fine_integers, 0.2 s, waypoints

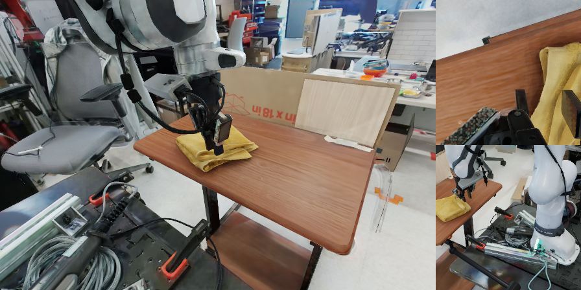R 489 -27 64, -3 -12 -99, 23 96 -12, 34. Camera 196 -318 332, 61 58 -54, 65 -75 -7
48860,-2736,6428,-3700,-30935,1903,3386

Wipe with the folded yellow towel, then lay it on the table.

48391,-2947,4913,-3718,-30934,1921,3402
